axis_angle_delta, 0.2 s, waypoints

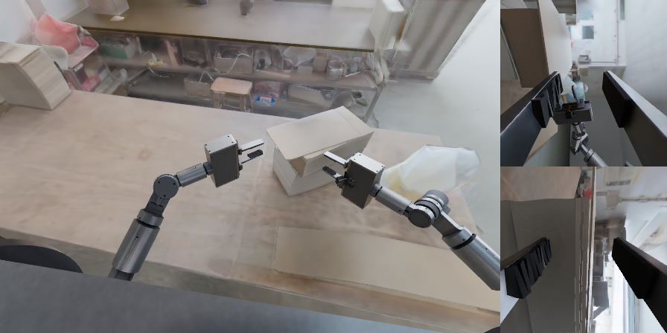R 608 -175 279, 66 73 -16, 12 11 99, 59. L 580 58 346, 60 -80 0, 0 0 100, 41. Base. Head 8 52. Camera 61 9 900, 62 9 -78, 14 -99 0

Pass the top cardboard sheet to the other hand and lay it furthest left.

right position: -2.6 3.9 0.3; rotation: 0.64 -0.60 0.49 6.2; gripper: 4.3
left position: 0.0 0.0 0.0; rotation: -0.95 0.11 0.30 0.1
base: 0.0 0.0 0.0
